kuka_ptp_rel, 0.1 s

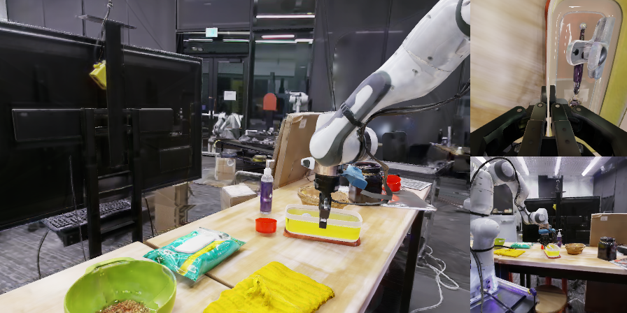R joints -9 5 -3 -136 -2 143 -52, 507 -117 61, 5 -6 -100, 63 -77 8, 3. Camera -21 611 420, 80 -58 -18, -58 -81 3

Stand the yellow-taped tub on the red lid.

GRIP(0.0)
